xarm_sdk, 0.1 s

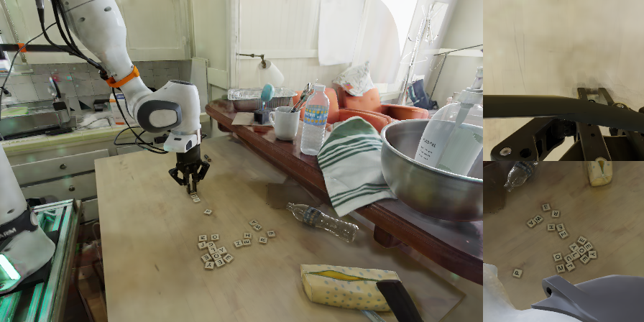R 445 87 16, -1 -1 -100, 99 11 -1, 17. Camera 300 -608 472, 38 81 -45, 91 -42 1
arm.set_servo_cartesian([445.1, 87.3, 15.6, -179.6, 0.4, 96.5])
arm.set_gripper_position(168)

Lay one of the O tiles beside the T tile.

arm.set_servo_cartesian([443.0, 84.1, 13.7, -180.3, 0.3, 95.8])
arm.set_gripper_position(0)
